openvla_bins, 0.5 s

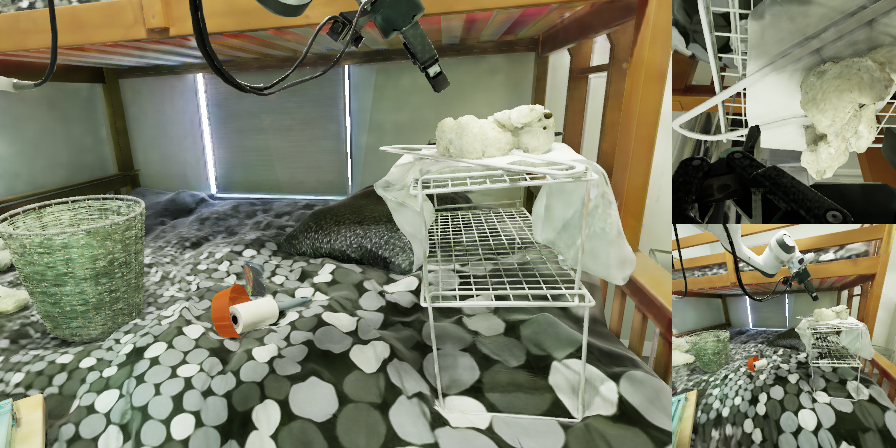R 171 -213 672, 55 82 16, 18 -30 94, 88. Camera 492, -5 -96 -29

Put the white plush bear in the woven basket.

134 126 132 129 131 128 255
